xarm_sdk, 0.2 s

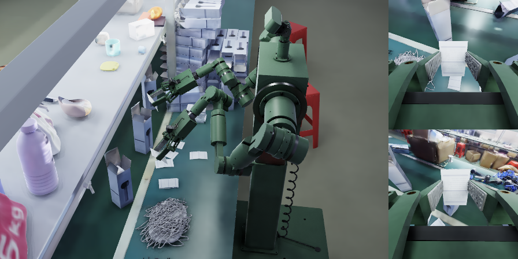R 544 -144 279, 83 29 -47, 40 -90 15, 51. L 469 126 182, 61 28 -74, 38 -93 -4, 51. Camera 118 1552 1304, 11 -82 -56, -99 -14 0
right.set_servo_cartesian([543.6, -144.0, 278.7, 161.8, -60.3, 39.7])
right.set_gripper_position(510)
left.set_servo_cartesian([468.6, 125.5, 182.4, -177.0, -41.9, 20.1])
left.set_gripper_position(508)

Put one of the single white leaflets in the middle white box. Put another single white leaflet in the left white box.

right.set_servo_cartesian([543.4, -143.8, 278.8, 161.7, -60.3, 39.7])
right.set_gripper_position(455)
left.set_servo_cartesian([511.6, 154.7, 210.7, -177.4, -52.2, 28.4])
left.set_gripper_position(450)
